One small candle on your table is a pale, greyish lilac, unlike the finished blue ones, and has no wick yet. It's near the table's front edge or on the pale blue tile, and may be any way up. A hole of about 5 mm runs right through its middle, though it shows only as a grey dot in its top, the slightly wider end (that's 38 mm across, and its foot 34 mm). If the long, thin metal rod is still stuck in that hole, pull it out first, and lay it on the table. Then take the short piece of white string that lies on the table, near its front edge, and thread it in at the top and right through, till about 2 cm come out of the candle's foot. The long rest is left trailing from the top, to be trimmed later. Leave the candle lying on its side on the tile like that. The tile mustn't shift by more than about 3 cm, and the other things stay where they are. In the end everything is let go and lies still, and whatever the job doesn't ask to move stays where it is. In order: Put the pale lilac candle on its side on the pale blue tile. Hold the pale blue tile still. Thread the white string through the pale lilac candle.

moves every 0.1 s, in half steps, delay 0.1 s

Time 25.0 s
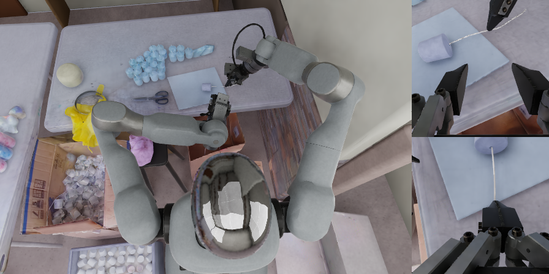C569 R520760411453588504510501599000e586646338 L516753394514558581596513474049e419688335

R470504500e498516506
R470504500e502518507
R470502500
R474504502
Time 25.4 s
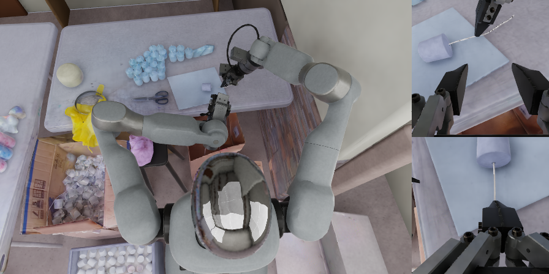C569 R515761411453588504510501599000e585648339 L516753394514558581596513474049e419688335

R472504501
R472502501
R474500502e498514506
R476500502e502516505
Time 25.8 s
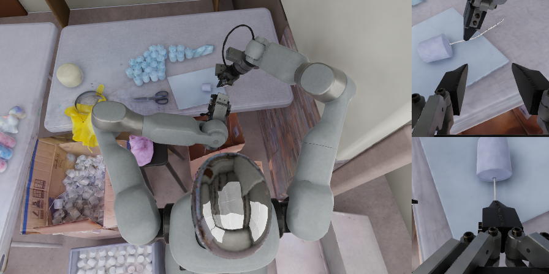C569 R510761412453588504510501599000e583649340 L516753394514558581596513474049e419688335

R480498502
R484500503
R484500503
R481500500
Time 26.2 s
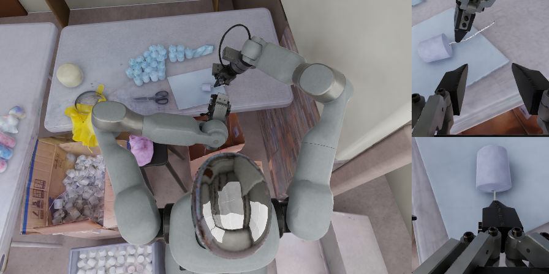C569 R507761412453588504510501599000e583651341 L516753394514558581596513474049e419688335

R485500501
R491500501e506512502
R496500501e508512501
hold
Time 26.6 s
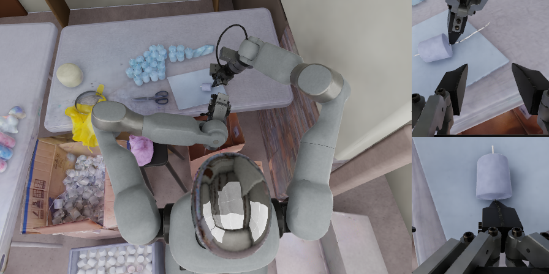C569 R505761412453588504510501600000e582652341 L516753394514558581596513474049e419688335

hold
hold
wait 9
R498500499500498500518
R500500500500498500518
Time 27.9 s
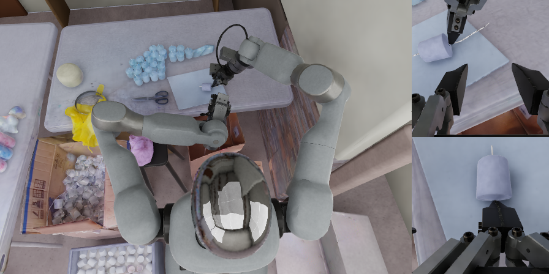C569 R505761412452588504510501600002e583653341 L516753394514558581596513474049e419688335

R500500500502500501514
hold
hold
R499496504
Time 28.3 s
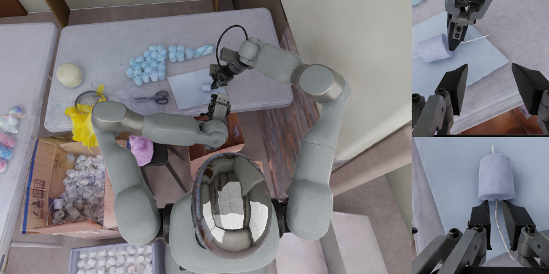C569 R505762412452588504510501600017e583653341 L516753394514558581596513474049e419688335

hold
R504478501
R511458499
R523438508500500500513
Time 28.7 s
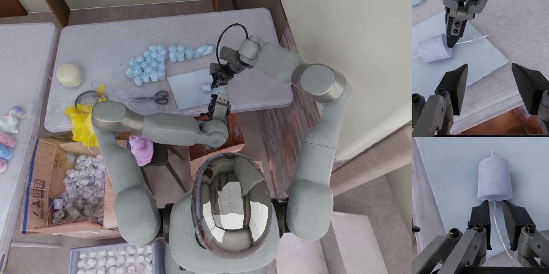C569 R505759412452588504509501600017e583651341 L516753394514558581596513474049e419688335

R530430512498500499513
R532436517500502500519e525488488
R531444519503502499513e527494488
R514470509500500500508
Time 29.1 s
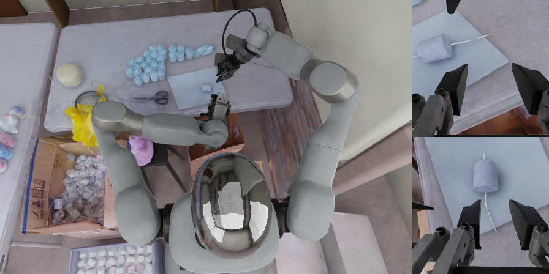C569 R511746414452588504509501600034e587647338 L516753394514558581596513474049e419688335

R501488504
hold
R499504497
R499504497
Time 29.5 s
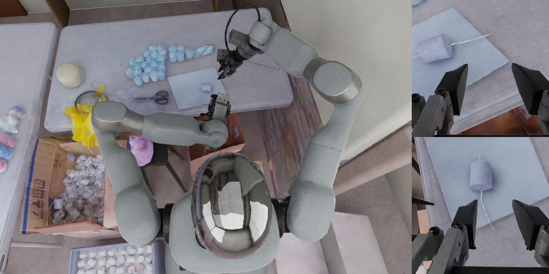C569 R512743415452588504509501600039e588646338 L516753394514558581596513474049e419688335

R499504497
hold
hold
hold
hold
